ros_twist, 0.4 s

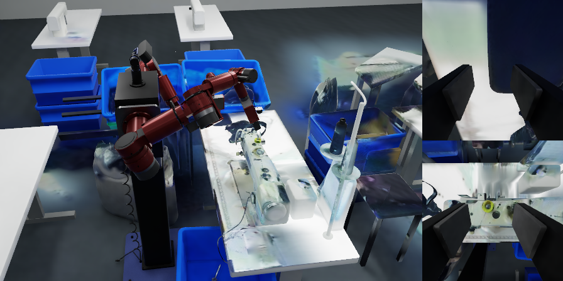R 518 -151 331, 40 0 -91, 0 -100 0, 49. L 399 417 36, 3 0 -100, 100 5 3, 42. Camera 116 -1555 1228, 11 82 -56, 99 -14 0

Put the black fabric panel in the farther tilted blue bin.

right_twist: {linear: {x: 0.000, y: 0.000, z: 0.000}, angular: {x: 0.00, y: 0.00, z: 0.00}}
right_gripper: {position: 0.048}
left_twist: {linear: {x: 0.001, y: 0.000, z: -0.009}, angular: {x: 0.01, y: 0.00, z: 0.01}}
left_gripper: {position: 0.026}
